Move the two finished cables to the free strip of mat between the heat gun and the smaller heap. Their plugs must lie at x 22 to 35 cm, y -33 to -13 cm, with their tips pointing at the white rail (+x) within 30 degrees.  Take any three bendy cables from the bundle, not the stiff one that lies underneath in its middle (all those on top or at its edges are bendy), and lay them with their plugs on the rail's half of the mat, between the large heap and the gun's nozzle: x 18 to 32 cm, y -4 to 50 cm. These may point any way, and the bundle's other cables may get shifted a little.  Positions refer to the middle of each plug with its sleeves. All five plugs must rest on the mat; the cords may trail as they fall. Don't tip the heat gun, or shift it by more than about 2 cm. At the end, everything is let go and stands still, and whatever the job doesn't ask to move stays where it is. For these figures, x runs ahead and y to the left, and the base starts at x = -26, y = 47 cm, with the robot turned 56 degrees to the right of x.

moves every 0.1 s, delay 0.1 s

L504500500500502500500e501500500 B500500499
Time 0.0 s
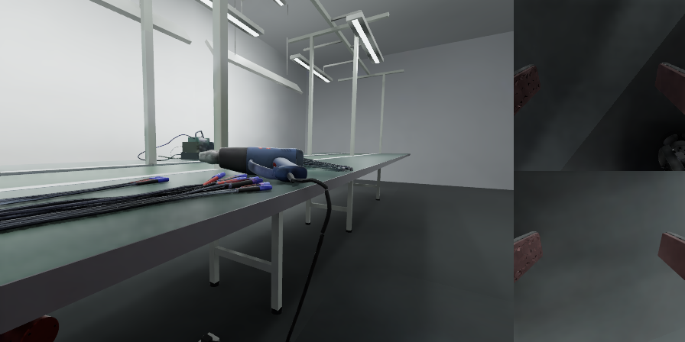C504 R604626321496597524580489559094e644604291 L399648345502600503600498499094e399621300 E500504

R500502499 L516500501500507500500e504499501
R500502499 L532500501499513501500e508498503
L546500498499518501500e512498504
L555500493499523501500e516497504
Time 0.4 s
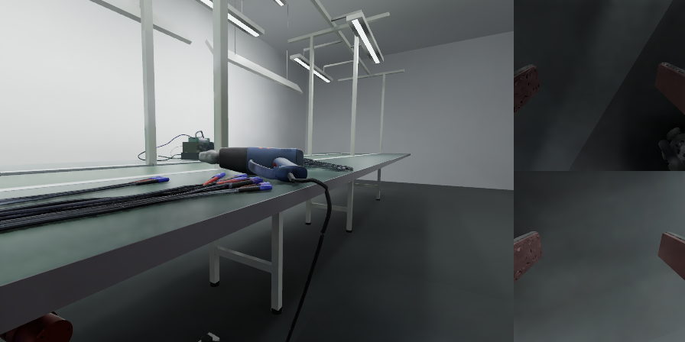C504 R604626321496597524580489559094e644604292 L409647344501600502599499484094e401621301 E500504

L559500487498526502500e518496505
L561501480498527503500e520496505
L558502475498527504500e520496504
L551502471498525504500e520495504
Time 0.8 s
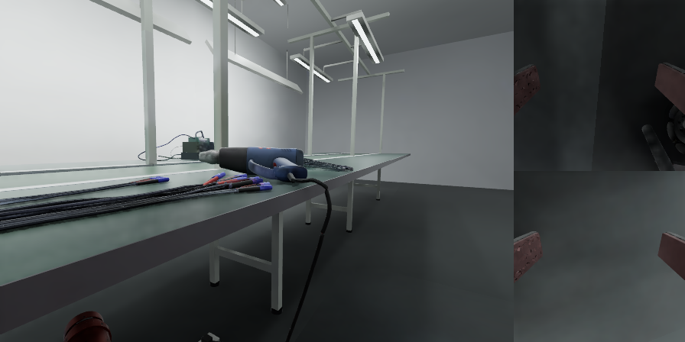C504 R604626321496597524580489559094e644604292 L432647339499600500587501451094e408620303 E500504

L542502470498523504500e518496503
L532503473498519504500e515496502
L523503479498514503500e512497501
L512502487499508502500e507498500
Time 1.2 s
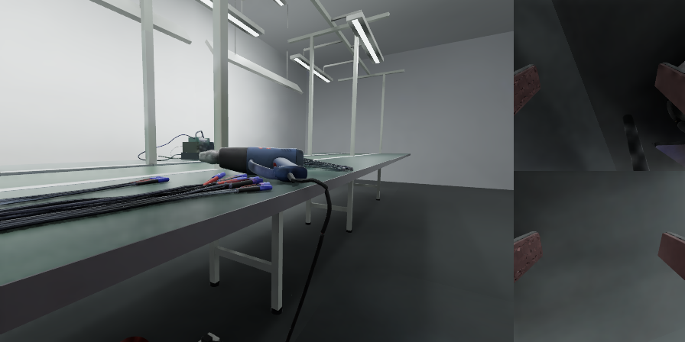C504 R604626321496597524580489559094e644604292 L452648325492600498563504422094e416618304 E500504

L504501495e502500500
hold
hold
hold
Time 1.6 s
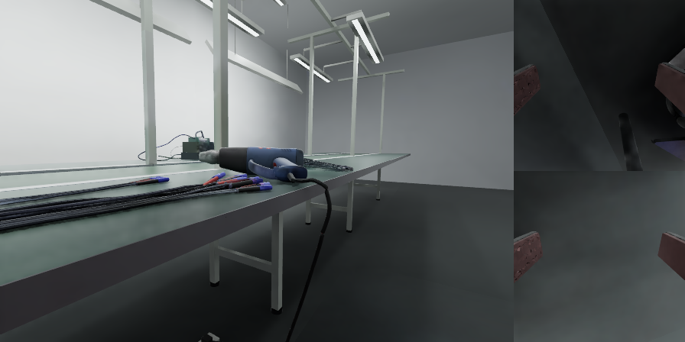C504 R604626321496597524580489559094e645604291 L454648323490600498559504419094e418617304 E500504

hold
B502495494
B503490489
B505486485
B506483482
B507483481
B507483480
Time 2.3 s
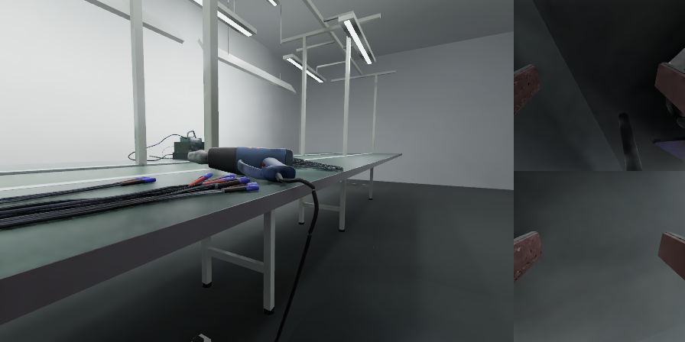C504 R604626321496597524580489559094e644604292 L454648323490600498559504419094e418617304 E500504

B507483480
B507483480
B507483480
B507483480
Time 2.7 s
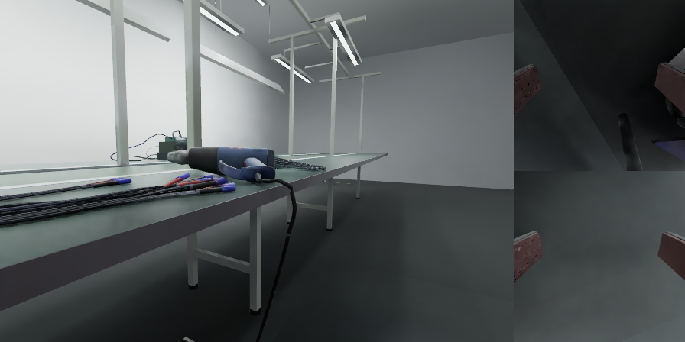C504 R604626321496597524580489559094e644604292 L454648323490600498559504419094e418617304 E500504

B507483481
B506483481
B506483481
B506483480
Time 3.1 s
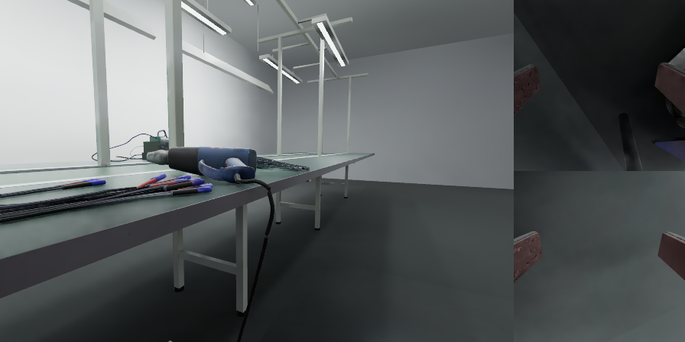C504 R604626321496597524580489559094e644604292 L454648323491600498559504419094e418617304 E500504

B507483480
B507483480
B507483480
B507483481
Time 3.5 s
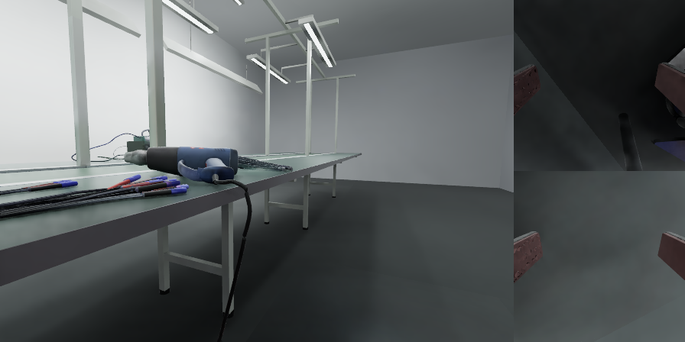C504 R604626321496597524580489559094e644604292 L454648323491600498559504419094e418617304 E500504

B507483480
B507483480
B507483480
B507483480
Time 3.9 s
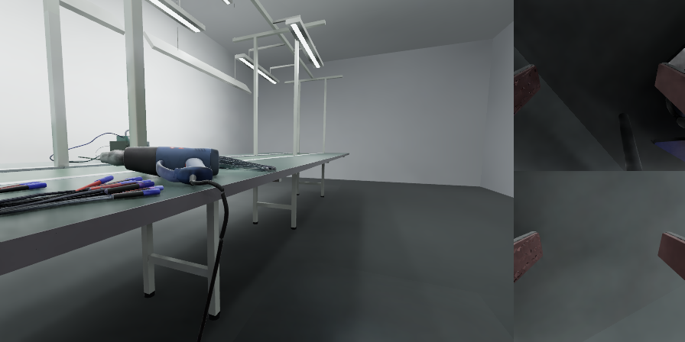C504 R604626321496597524580489559094e644604292 L454648323491600498559504419094e418617304 E500504

B507483481
B507483481
B507483481
B507483480
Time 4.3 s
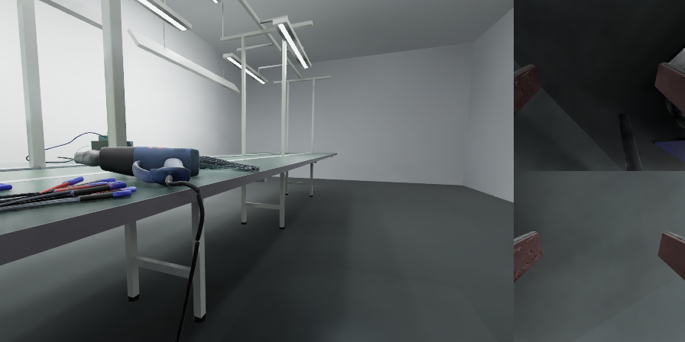C504 R604626321496597524580489559094e644604291 L454648323490600498559504419094e418617304 E500504

B507483480
B507483480
B506483480
B506483481
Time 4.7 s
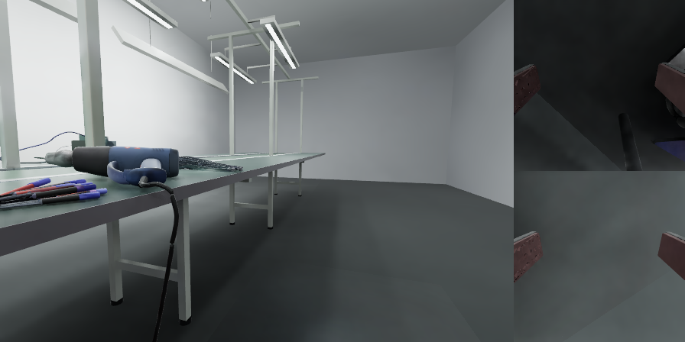C504 R604626321496597524580489559094e644604292 L454648323490600498559504419094e418617304 E500504

B507483481
B507483480
B507483480
B507483480
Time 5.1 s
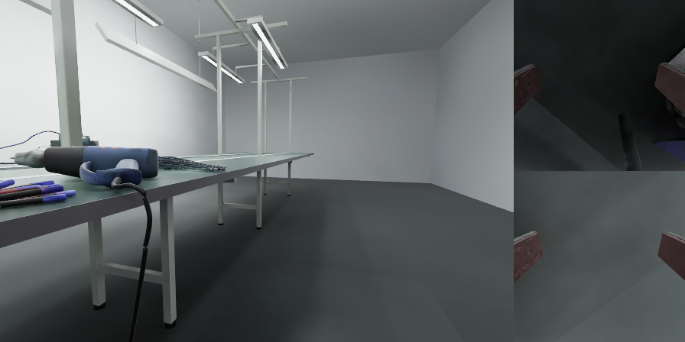C504 R604626321496597524580489559094e644604292 L454648323490600498559504419094e418617304 E500504

B507483480
B507483481
B507484481
B507484481
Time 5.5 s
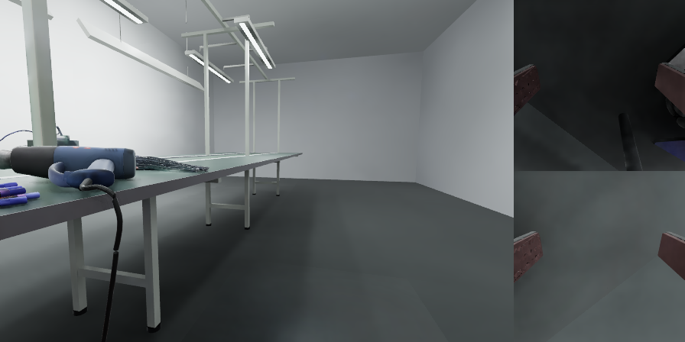C504 R604626321496597524580489559094e644604291 L454648323490600498559504419094e418617304 E500504

B507484480
B507483480
B507483480
B507483480
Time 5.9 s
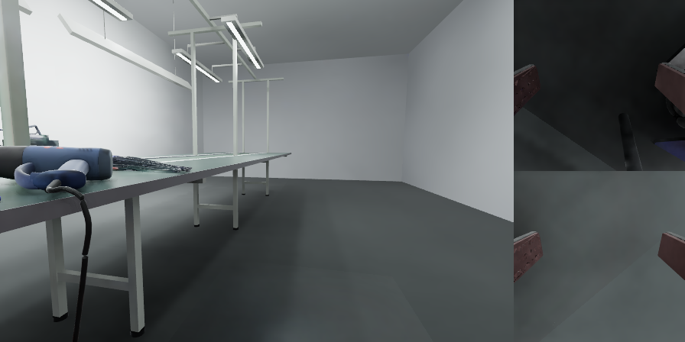C504 R604626321496597524580489559094e644604292 L454648323490600498559504419094e418617304 E500504

B507483480
B506483480
B506483480
B506483481
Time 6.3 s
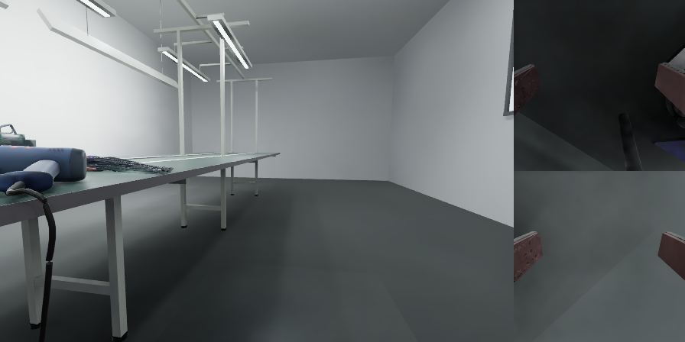C504 R604626321496597524580489559094e644604292 L454648323490600498559504419094e418617304 E500504

B506483481
B506483481
B505483480
B505482480
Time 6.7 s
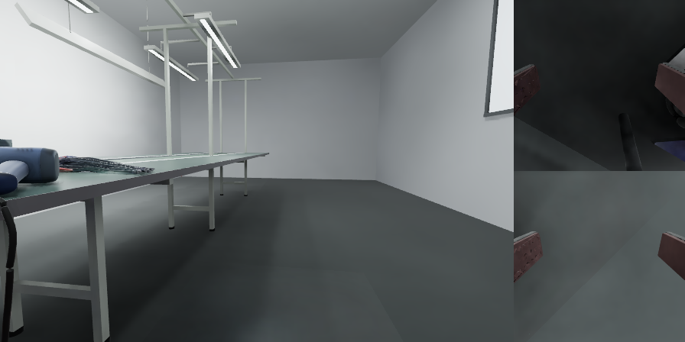C504 R604626321496597524580489559094e644604291 L454648323490600498559504419094e418617304 E500504

B505482480
B505482480
B506483480
B506483481
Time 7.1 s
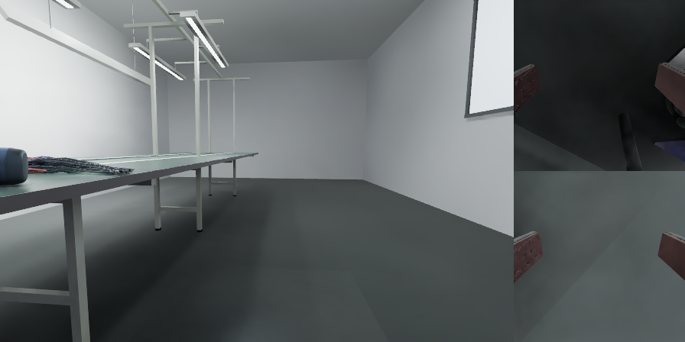C504 R604626321496597524580489559094e644604292 L454648323490600498559504419094e418617304 E500504

B506483481
B505483481
B505482480
B505482480
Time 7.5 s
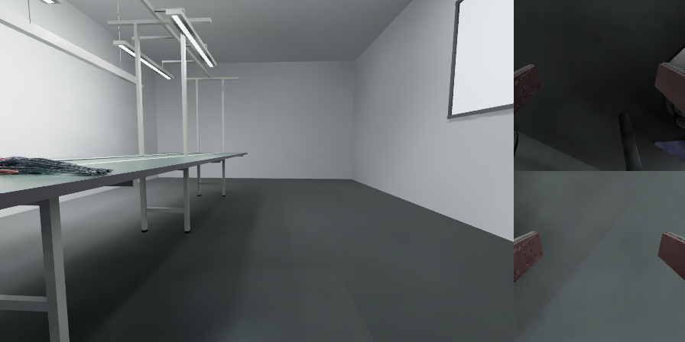C504 R604626321496597524580489559094e644604292 L454648323490600498559504419094e418617304 E500504

B506482480
B506482480
B506483480
B505483480
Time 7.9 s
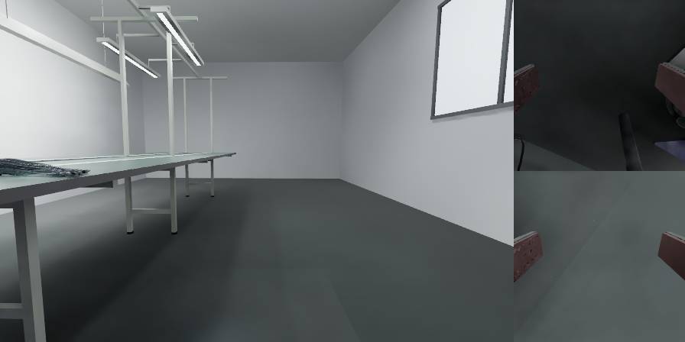C504 R604626321496597524580489559094e644604291 L454648323490600498559504419094e418617304 E500504

B505483481
B505483481
B506482481
B506482480
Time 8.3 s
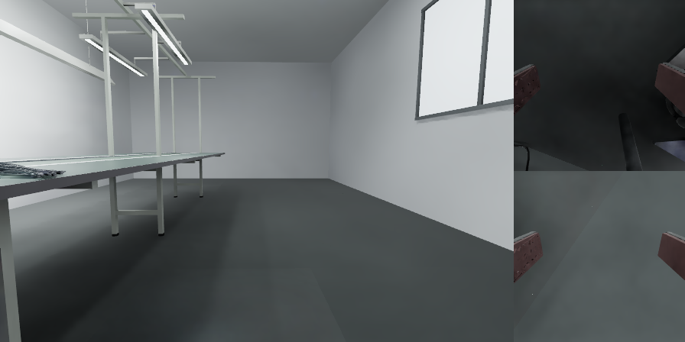C504 R604626321496597524580489559094e644604291 L454648323490600498559504419094e418617304 E500504

B506482480
B506482480
B505483480
B505483480
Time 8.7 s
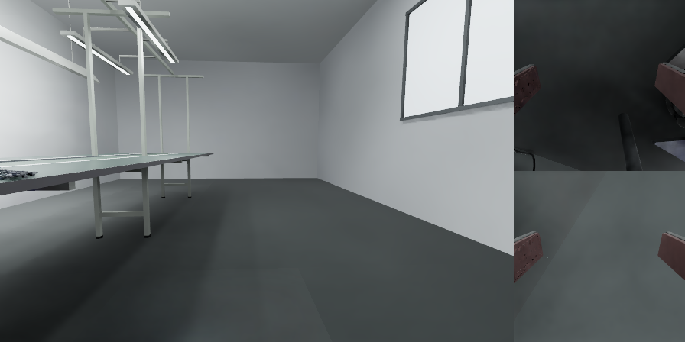C504 R604626321496597524580489559094e644604291 L454648323490600498559504419094e418617304 E500504

B505483480
B506483481
B506482481
B506482481
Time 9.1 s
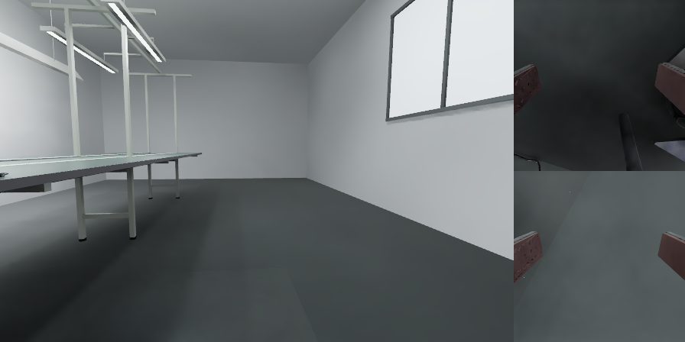C504 R604626321496597524580489559094e644604292 L454648323490600498559504419094e418617304 E500504

B506482480
B506482480
B506483480
B505483480
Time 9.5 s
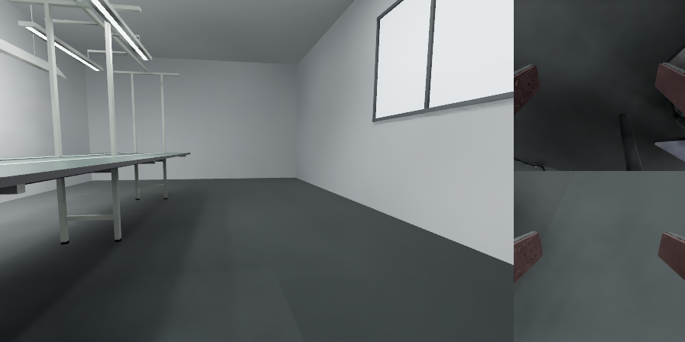C504 R604626321496597524580489559094e644604291 L454648323490600498559504419094e418617304 E500504

B505483480
B505483481
B504487486
B503492492
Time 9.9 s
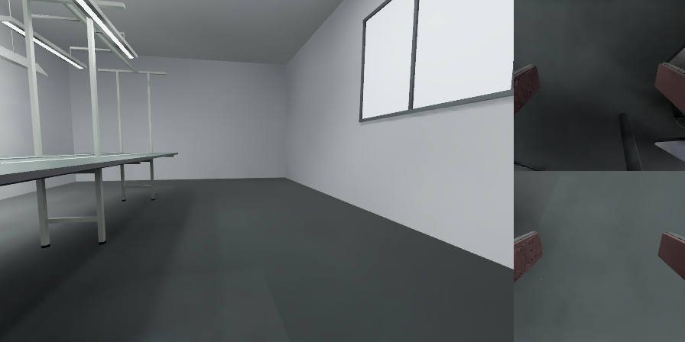C504 R604626321496597524580489559094e644604292 L454648323490600498559504419094e417617304 E500504

hold
hold
hold
hold
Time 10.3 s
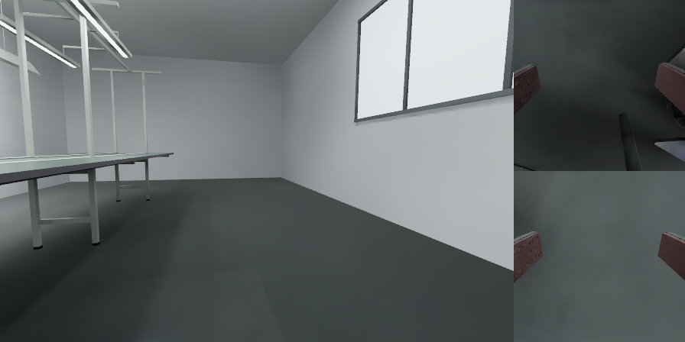C504 R604626321496597524580489559094e644604292 L454648323490600498559504419094e418617304 E503507

E858651
E858651
E810604
E740533
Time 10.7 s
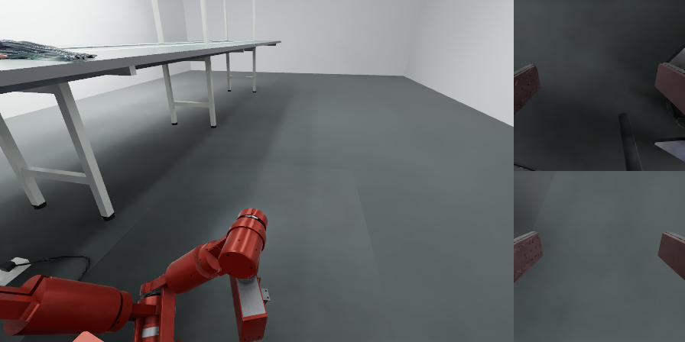C531 R629621252508597522599489511094e650599207 L501643330491600503510504401094e461612332 E529529

E668504
E597501
E526501
hold
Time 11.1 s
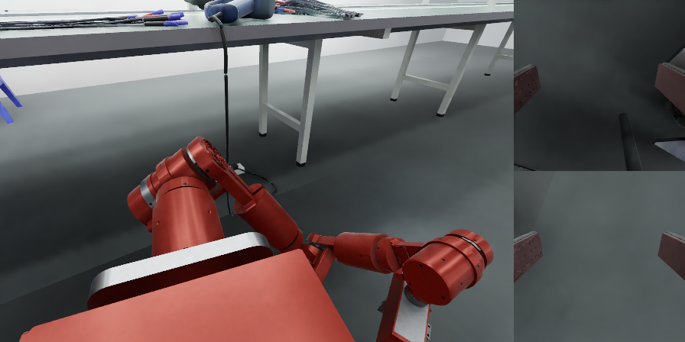C535 R608620164521597511582489444094e594598116 L561642306495600508443504418094e532611334 E571534

hold
R500495500 L501494502500499500500
R500490500 L501489504500497499500
R500488500 L501488505499496499500e507489513
